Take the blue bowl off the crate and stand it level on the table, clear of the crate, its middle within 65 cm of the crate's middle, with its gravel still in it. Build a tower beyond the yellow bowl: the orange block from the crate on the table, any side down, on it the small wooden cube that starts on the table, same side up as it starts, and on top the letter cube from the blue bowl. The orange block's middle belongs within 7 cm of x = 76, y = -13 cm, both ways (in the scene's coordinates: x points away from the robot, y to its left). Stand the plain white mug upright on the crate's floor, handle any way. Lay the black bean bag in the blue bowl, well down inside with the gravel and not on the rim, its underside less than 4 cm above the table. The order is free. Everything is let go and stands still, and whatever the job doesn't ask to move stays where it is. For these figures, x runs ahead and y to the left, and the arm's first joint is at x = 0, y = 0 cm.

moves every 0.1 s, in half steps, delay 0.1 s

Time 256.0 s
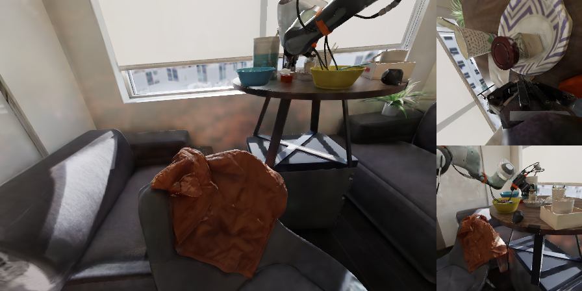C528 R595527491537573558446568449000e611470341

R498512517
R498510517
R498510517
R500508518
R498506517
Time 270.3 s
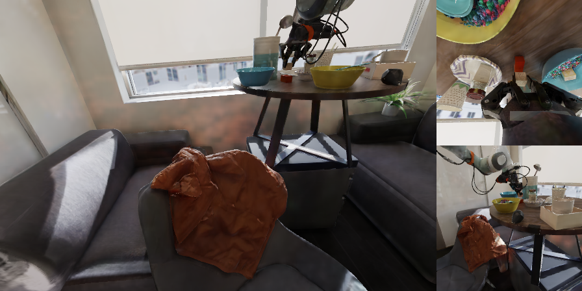C528 R579520467495589545401500488030e620448326

hold
R498500504
R498500504
R498500504
R498500504
R498500504
R498500504
R498500504
R498510504
R499516502
R499522502
R499522502
R499524502
R499524502
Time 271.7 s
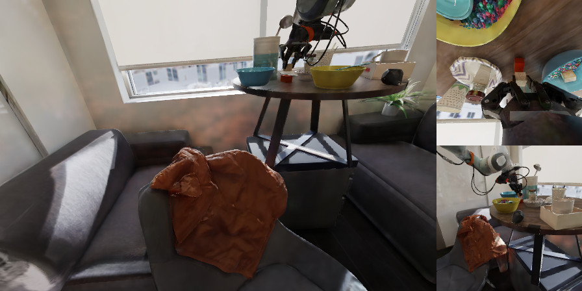C528 R579521466495589544401500488030e620448326

R499526502
R500526500
R499522502
R499516502
R501510503
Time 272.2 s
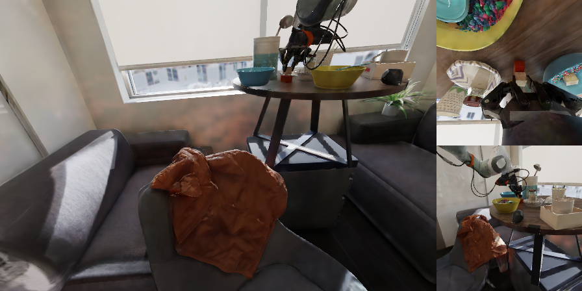C528 R579524466495589544401500488030e620449326

R501508503
R501508503
R501508503
R501508503
R501506503
R501502503
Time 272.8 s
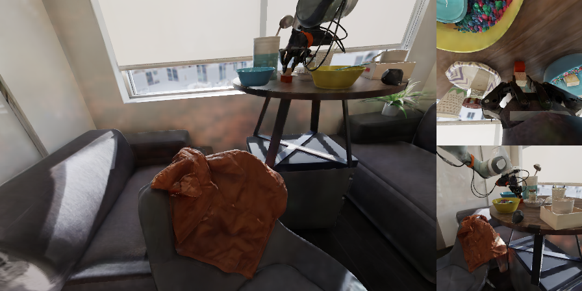C528 R579525466495589544401500488030e620449326

hold
hold
hold
R499498502500500500518
R500498500500500500518
R500496500500500500518
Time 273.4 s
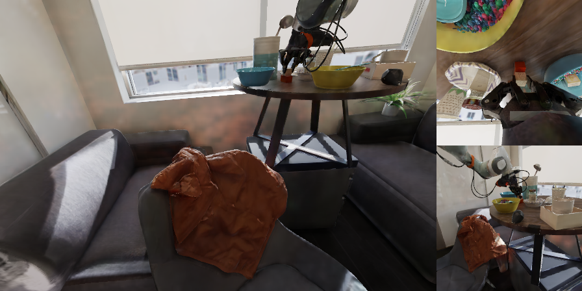C528 R579526466495589545401500488033e620449326

R500496500500500500513
R500480491
R502462483
R487434473501488503500
R472412466501474507500
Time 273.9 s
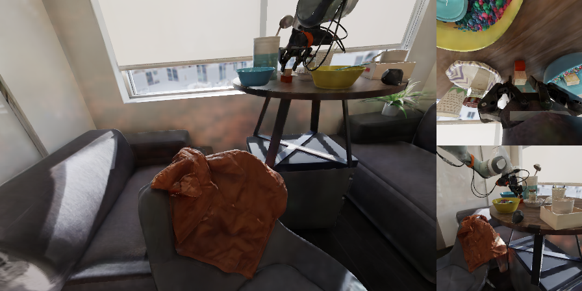C528 R579524466494589545401500488049e621448326

R424412468501454512500
R383420475501440516500
R355448490501432516500
R342470503500430518500
R355502517501438516500
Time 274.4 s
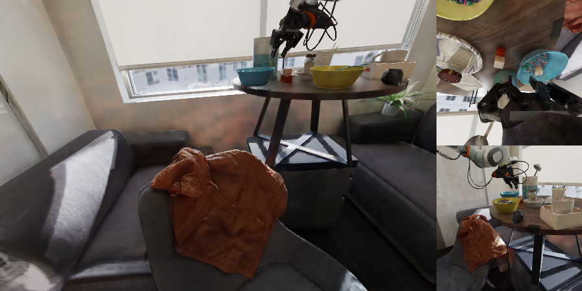C528 R561509463474586544409494460049e622447324

R375524526501444516500
R412540527502456514500
R444544523500464513500
R469530518500476509500
R481512511499484506500
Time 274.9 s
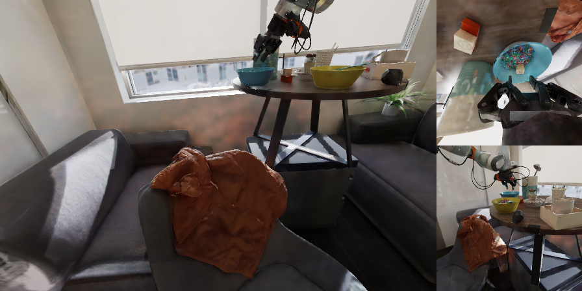C528 R544514465457583536424489436049e620455332

R484498505499490506500
R483492498497492505500
R485494495498492504500
R487496495498492504500
R490500497498494504500
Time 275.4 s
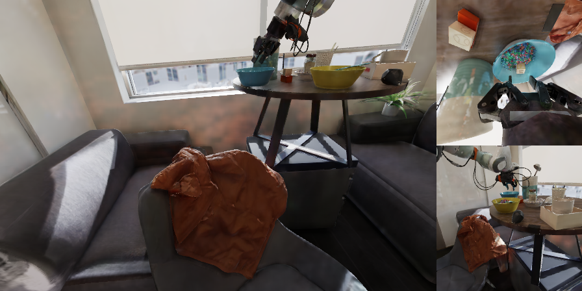C528 R542514466455582534427488433049e620457335

R494502499
R496504500
hold
hold
hold
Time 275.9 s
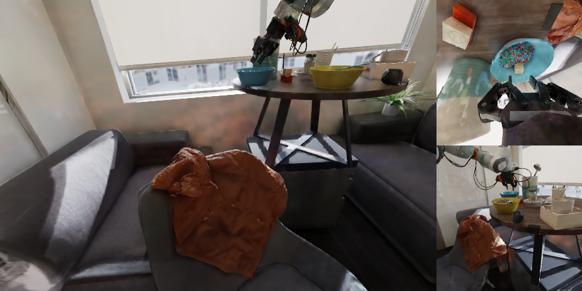C528 R541514466453582533428486432049e620458335

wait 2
R492514498498502499500
R484530496
R473548504496504498500
R467562512497506496500
R466564523499508497500
R470560532502508496500
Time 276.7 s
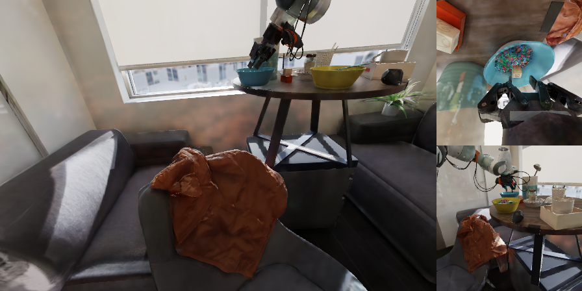C528 R537521465452583530429484431049e619461337

R478548536504508497500
R485538535506508496500
R492520529506508496500
R499510524506508496500
R502500519504506496500
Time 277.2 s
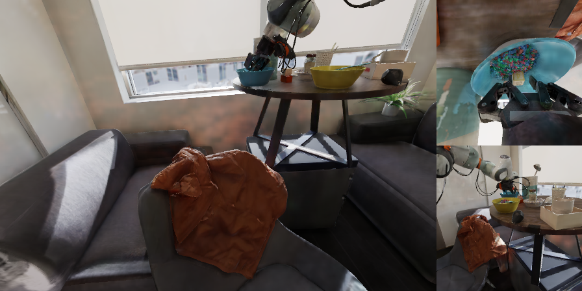C528 R533529467452583529429483432049e615467341

R505498516504506496500
R504500513505506494500
R505502512504506493500
R503504508503506495500
R501502507
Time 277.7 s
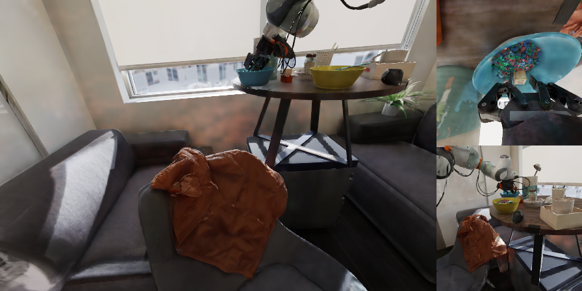C528 R533529469454583531428485432049e615468341

R502502505
R503500504
hold
hold
hold
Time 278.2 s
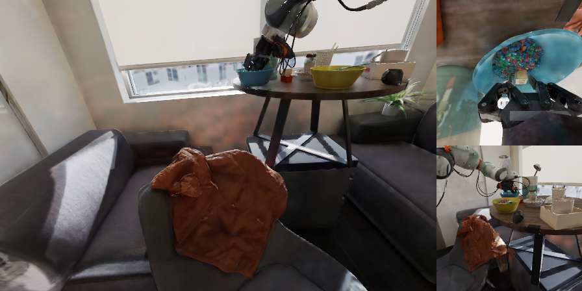C528 R533529470455583532427486434049e614469341

hold
R500500500500500500460
R500498500500500500460
R500498500500500500460
R500498500500500500463
